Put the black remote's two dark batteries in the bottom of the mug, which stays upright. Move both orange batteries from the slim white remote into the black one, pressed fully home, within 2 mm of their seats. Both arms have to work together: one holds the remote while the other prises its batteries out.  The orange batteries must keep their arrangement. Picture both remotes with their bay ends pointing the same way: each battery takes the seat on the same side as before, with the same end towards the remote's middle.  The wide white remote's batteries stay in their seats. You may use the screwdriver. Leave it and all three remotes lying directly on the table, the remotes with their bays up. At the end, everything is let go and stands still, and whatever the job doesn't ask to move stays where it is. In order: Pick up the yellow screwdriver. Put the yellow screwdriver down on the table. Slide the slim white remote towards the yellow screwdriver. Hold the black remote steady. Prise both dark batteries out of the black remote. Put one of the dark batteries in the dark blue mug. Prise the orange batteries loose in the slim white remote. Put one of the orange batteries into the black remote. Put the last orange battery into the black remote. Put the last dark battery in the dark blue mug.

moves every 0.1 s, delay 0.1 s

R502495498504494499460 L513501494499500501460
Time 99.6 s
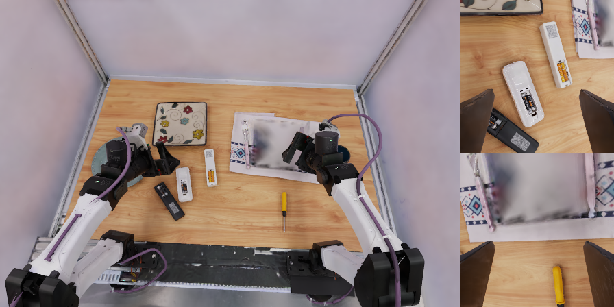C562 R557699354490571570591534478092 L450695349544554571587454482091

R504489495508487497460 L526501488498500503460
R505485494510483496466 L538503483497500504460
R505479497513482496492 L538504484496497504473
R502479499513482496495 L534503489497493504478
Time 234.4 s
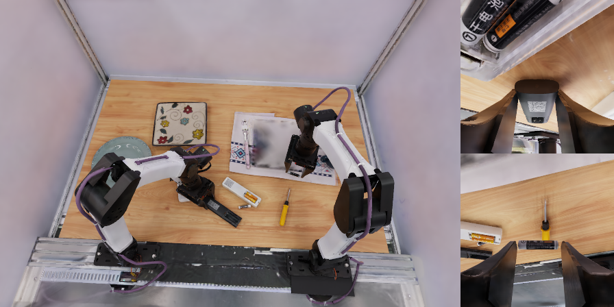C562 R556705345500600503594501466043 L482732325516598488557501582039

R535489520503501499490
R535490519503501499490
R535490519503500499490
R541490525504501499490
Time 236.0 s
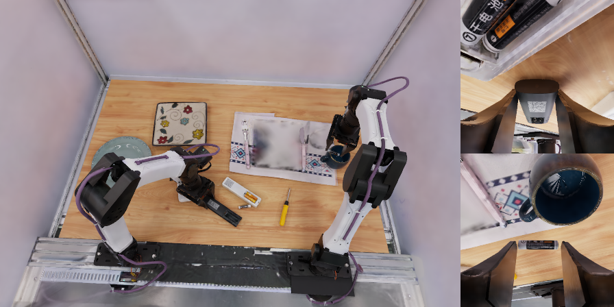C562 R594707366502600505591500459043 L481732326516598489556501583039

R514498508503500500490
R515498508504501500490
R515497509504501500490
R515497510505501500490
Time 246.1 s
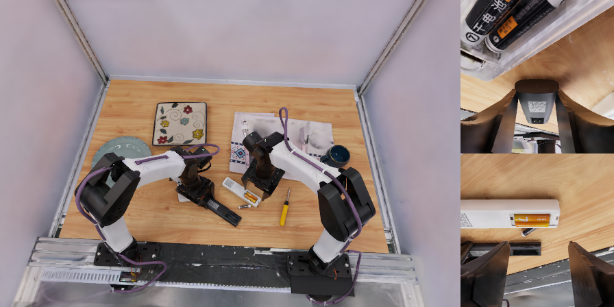C562 R522717330500600498582499443059 L481732326515598489556501583039

R492509501
R494509500
R494508500501502500500
R495505500
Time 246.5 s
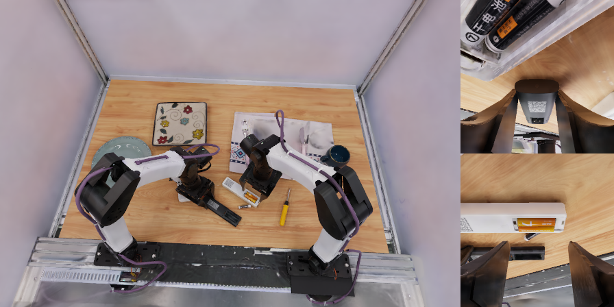C562 R521720330500600499582500443059 L481732326515598489556501583039

R496503501
R497501501
R497500501
R498500500
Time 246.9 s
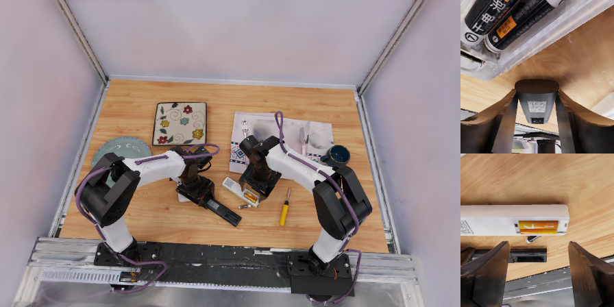C562 R520721330499600499582500442059 L481732326515598489556501583039

R498500500
hold
hold
hold
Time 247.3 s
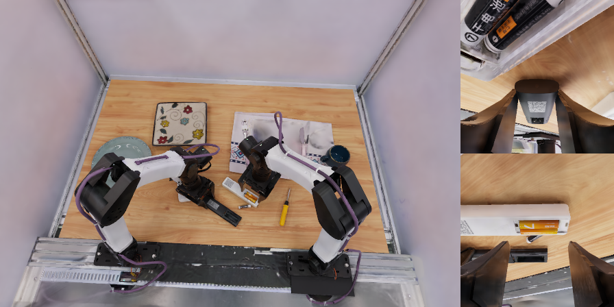C562 R520721330499600499581500442059 L481732326515598489556501583039

R500499502
R500499502
R500499502
R500499502
R502501503500499500500
R503504504
R503506504
R503508503
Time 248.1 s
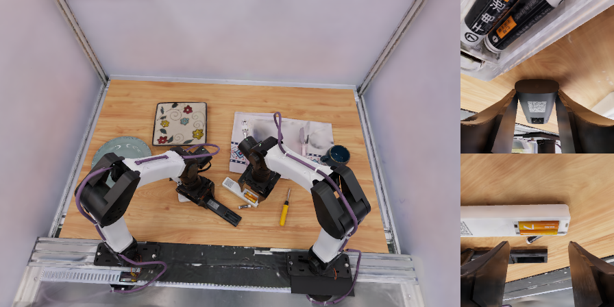C562 R520722330500600498581499442059 L481732326515598489556501583039

R503507502
R504509501
R505511499
R505511498
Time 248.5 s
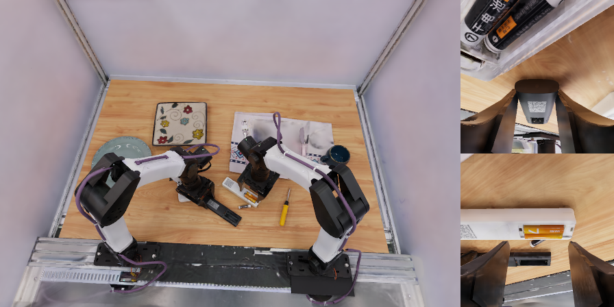C562 R519723331499600499581501442059 L481732326515598489556501583039

R505508498
R505506499
R505504499
R506504498
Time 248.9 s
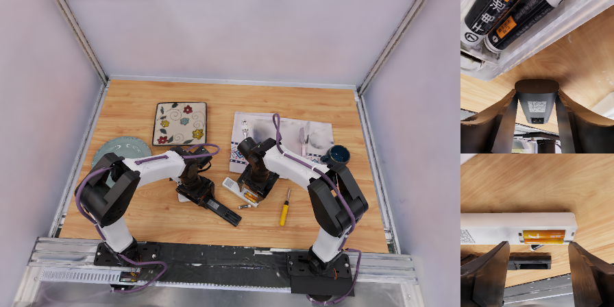C562 R519724331499600499581501442059 L481732326515598489556501583039

R506504497
R505504498
R504502500
R502500501
